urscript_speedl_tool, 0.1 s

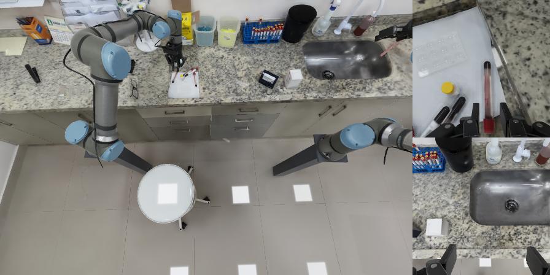R 754 640 658, -1 88 47, 100 1 0, 87. L -210 1016 813, -13 90 -41, -96 0 29, 28. Camera 1039, -1 95 32, 100 1 0

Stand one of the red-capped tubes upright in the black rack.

speedl(in_tool([0.000, 0.000, 0.000, 0.00, 0.00, 0.00]), a=5) # right
rq_move(0) # right
speedl(in_tool([-0.001, -0.004, 0.031, 0.00, 0.00, 0.00]), a=5) # left
rq_move(174) # left
